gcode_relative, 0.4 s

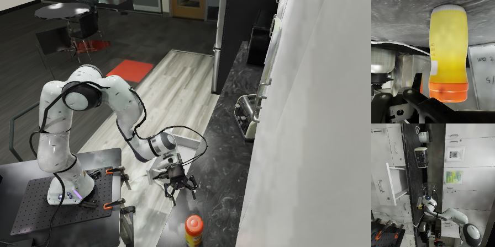R 506 -262 129, 10 -92 -39, 99 11 0, 88. Camera 401 -735 1050, 16 72 -68, 98 -22 0

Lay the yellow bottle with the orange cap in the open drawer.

G91 G1 X5.0 Y-51.5 Z-19.0
